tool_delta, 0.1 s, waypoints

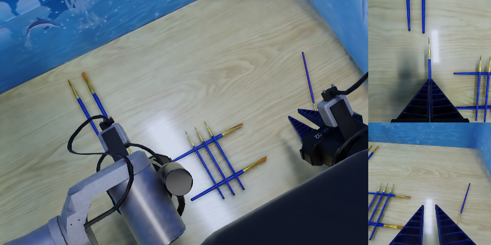R 214 763 253, -49 57 65, 80 1 60, 23. L -80 822 151, -11 94 33, 86 -8 51, 4. Camera 874, 0 95 30, 100 0 0

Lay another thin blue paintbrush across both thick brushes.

R500501501500500500499 L483548498498500500496
